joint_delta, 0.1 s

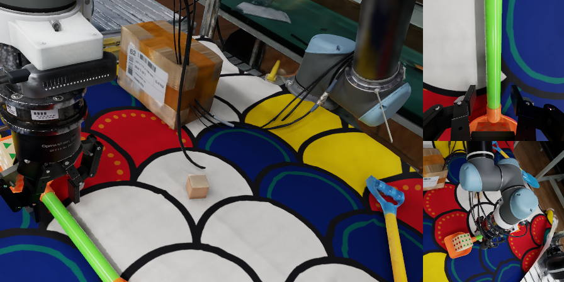R joints -13 -60 79 -107 -90 -100, 682 -40 28, -1 0 -100, 100 -1 -1, 53. Camera 831 293 455, -65 -44 -61, -68 71 21

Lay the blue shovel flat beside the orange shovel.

R498488478531504498499
